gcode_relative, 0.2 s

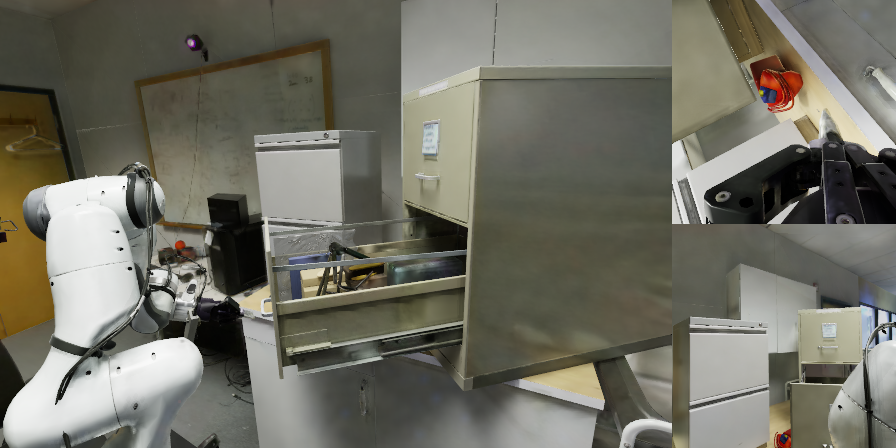R 490 232 97, 72 -62 -32, 5 50 -86, 1. Camera -175 -544 633, 81 53 -24, 53 -84 -5

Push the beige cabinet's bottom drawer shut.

G91 G1 X-12.1 Y-23.2 Z33.2 A-0.5 B-0.3 C-0.5 S0.3
